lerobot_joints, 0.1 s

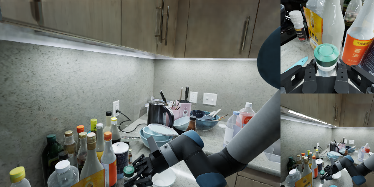R joints -188 -43 109 -181 -35 -60, 664 248 107, 35 78 -52, 91 -42 0, 34. Camera 286 454 524, 82 -53 -21, -54 -84 3
{"j1.pos": -187.9, "j2.pos": -43.1, "j3.pos": 108.6, "j4.pos": -180.5, "j5.pos": -35.2, "j6.pos": -60.2, "grip.pos": 40}

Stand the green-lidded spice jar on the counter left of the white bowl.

{"j1.pos": -188.4, "j2.pos": -41.4, "j3.pos": 109.0, "j4.pos": -181.9, "j5.pos": -34.9, "j6.pos": -61.0, "grip.pos": 0}
